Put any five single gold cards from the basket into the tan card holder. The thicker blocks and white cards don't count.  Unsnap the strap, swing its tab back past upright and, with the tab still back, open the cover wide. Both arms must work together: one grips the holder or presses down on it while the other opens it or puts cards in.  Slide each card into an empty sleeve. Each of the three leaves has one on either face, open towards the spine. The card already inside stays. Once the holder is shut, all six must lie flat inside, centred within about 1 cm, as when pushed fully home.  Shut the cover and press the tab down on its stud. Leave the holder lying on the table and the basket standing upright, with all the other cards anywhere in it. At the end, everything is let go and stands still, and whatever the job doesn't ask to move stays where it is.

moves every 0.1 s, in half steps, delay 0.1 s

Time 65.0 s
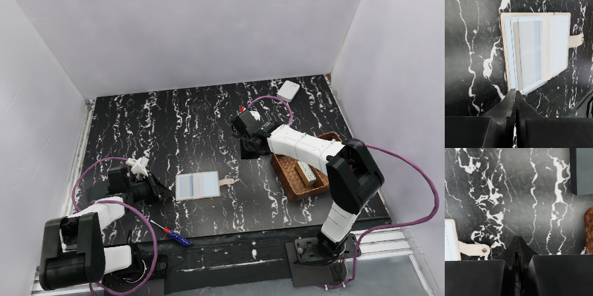C557 R518701376489587547599504516000 L451715345559558556569428502000

R597484480487494472500
R599480475485494472500
R600480469483492472500
R615478464479492470500
R596480470483494476500
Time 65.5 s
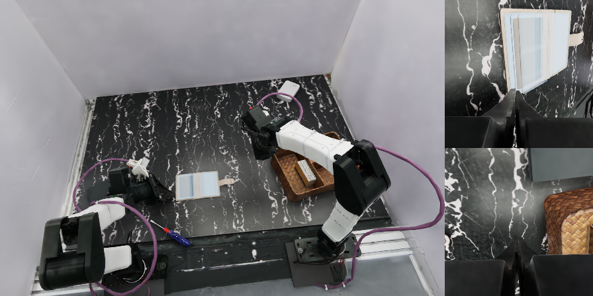C557 R534701374501592540598490519000 L452715345560559555569427503000

R597480462481492476500
R598482454479490475500
R606482449477490473500
R594484452478492477500
R586488447476492477500
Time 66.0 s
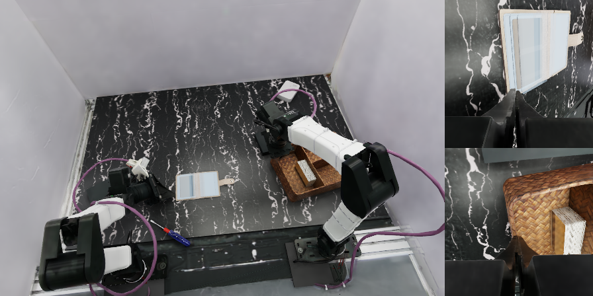C557 R548698373510594534596482522000 L451715345559558555569427503000

R577496444476492479500
R573498444476492481500
R568496445478494483500
R562498445477496485500
R556500446479496486500
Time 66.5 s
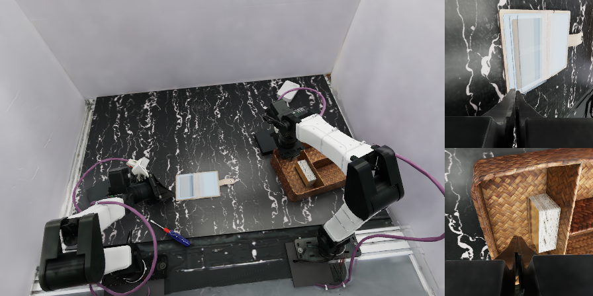C557 R555696370515595529594477527000 L451715345559558555569427503000

R552502447479496486500
R550502449479498488500
R550500451481498488500
R550500451481498488500
R543500452483498490500
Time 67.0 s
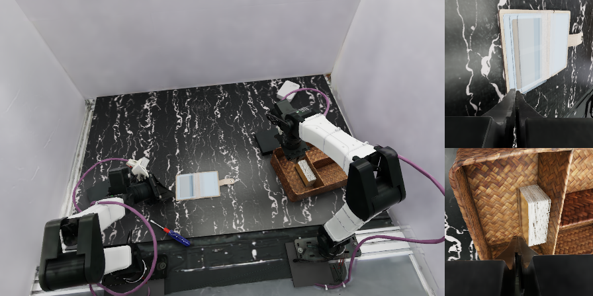C557 R559696368517595525592475529000 L451715345559558555569427503000

R535500454485498492500
R531500457485500492500
R529500457487500493500
R529500459487500493500
R529500459487500493500
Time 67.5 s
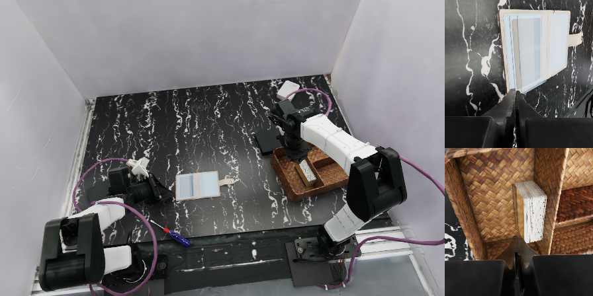C557 R560696367518595524592475531000 L451715345559558555569427503000

R526500465487500494500
R519500474490502495500
R510502485494500497500
R503502492
hold
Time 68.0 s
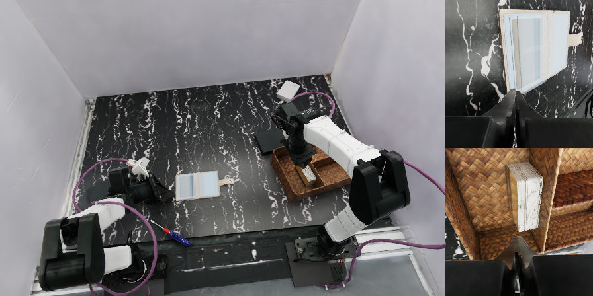C557 R564696362521596518591474532000 L451715345559558555569427503000

R498500504
R496500504
R496500504
R496500504
R498500504
R498500504
R498500504
R498500504
R498500504
R498500504 L506508501
R498500504 L512516501
L510516503
L507518507
L501514510
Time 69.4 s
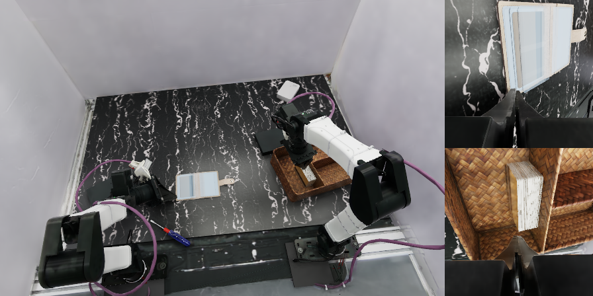C557 R564696362521596519591474532000 L453717344560559554569428502000

L499514510
L499516508
L499516510
L499520506
L498520504
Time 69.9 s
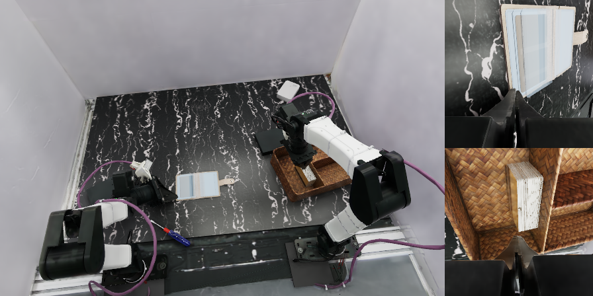C557 R564696362521596519591474532000 L453718345561557555568427501000

L496520500496498504500
L494520497493498505500
L494520497493496505500
L494520497493496505500
L494520497493496505500
